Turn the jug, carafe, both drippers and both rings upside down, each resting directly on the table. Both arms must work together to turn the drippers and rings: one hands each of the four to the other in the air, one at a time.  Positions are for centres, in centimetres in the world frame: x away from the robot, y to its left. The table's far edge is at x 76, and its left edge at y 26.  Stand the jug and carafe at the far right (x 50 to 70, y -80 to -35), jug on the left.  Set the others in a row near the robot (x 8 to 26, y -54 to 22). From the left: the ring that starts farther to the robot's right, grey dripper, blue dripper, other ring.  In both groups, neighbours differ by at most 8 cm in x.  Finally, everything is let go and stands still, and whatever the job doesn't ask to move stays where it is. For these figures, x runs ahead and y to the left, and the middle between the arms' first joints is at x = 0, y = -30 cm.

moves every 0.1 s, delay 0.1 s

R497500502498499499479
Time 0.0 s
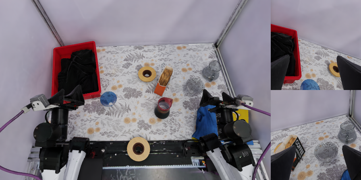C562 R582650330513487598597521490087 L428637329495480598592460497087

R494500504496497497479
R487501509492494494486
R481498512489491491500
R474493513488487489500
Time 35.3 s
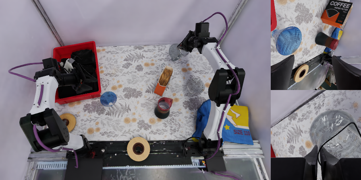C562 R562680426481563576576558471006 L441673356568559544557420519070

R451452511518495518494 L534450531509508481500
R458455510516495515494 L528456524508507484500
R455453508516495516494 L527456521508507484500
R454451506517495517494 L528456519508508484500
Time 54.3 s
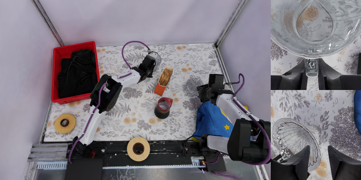C562 R590708356524583551523546414036 L518717403531564570591501459015

L499501498
L499501498
L499501498
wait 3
R500501500500499500464 L499500498499500501540
R500501500500499500464 L499500498499500501540
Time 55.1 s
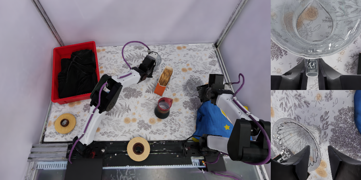C562 R590708356524583551523546414029 L518717403531564571591501459017

R500500500500499500478 L499500498499500501540
L498500498499500500515
L497497496499500500511
L496493494499500500506
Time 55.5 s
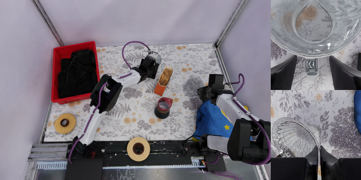C562 R590708356524583551523546414005 L518717403531564570591501459063

R500496500 L494482488500501498500
R500492500 L493470483501502496500
R496480500499499504496 L494464482502505489500
R492468500498499507496 L499463486503508483500
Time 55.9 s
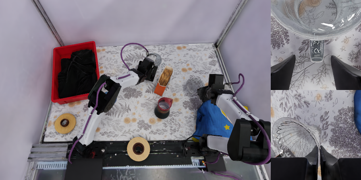C562 R590708356524583551523546414005 L514717398529567568591502459066

R485456500497499514496 L501470490504511478500
R479446502498499519496 L503477493505514475500
R481454500499500518496 L501481500505511479500
R479456494498501521496 L501473501507510478500
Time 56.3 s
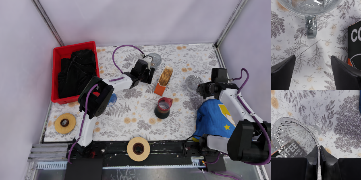C562 R587701356516587547522544413005 L513713391543562565587491452066

R476458489496501523496 L504462498509511476500
R478459491497501521496 L506460496509510478500
R475450493497502524496 L504447493510510475500
R471447490496502527496 L502438490512508472500
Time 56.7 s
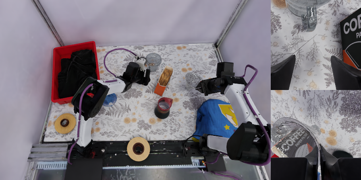C562 R582692355502590544515543411005 L510711388557554562581478445066

R466445490495502531496 L498430481512508470500
R462447491494502533496 L497420478513506468500
R462457492494501532496 L498420479512505469500
R464463495494501529496 L498425480511505472500
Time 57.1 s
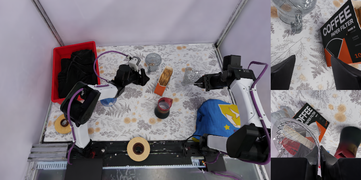C562 R575679354483589541505543410005 L508699382569535563572465440066

R467465497495501527496 L497434481509504475500
R475469499497501521496 L497453487507503482500
R476469502498500521496 L494458485506503483500
R474470503498499522496 L492458483505503483500
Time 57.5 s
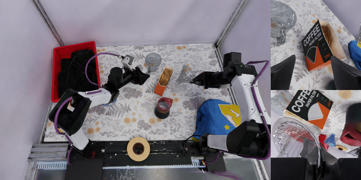C562 R567673353464586536495536407005 L508680375577512563561454435066

R470468505498499524496 L490454477505503481500
R474471504499499520496 L492458484505502484500
R471469504499498521496 L492455483506502483500
R469468506498498523496 L491458480505503483500
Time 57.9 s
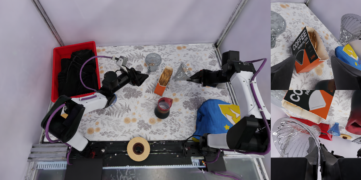C562 R562671355453582533490532406005 L506670369578499563553448433066

R468467507498497525496 L489461476504503483500
R463467509496496528496 L490462478504503484500
R460466511496495531496 L491464481505503486500
R456465513495494533496 L495476488503503490500
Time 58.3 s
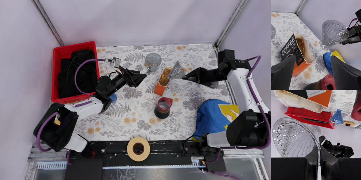C562 R556669356442576528487525404005 L503662363578488562545443432066

R456465513495494535496 L497487493502502494500
R458467511494493534496 L500493498501502497500
R462468508494493532496 L500497499
R469471504494493528496 L500497499
